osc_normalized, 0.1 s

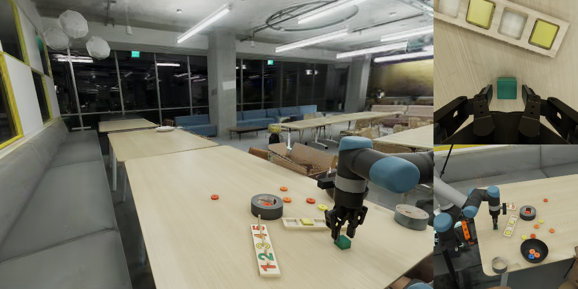R 321 -111 43, 0 0 -100, -52 -85 0, 46. Camera 195 563 477, 68 -69 -24, -72 -70 -3

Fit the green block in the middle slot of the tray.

[0.000, -0.003, -0.009, 0.000, 0.000, 0.000, -0.08]
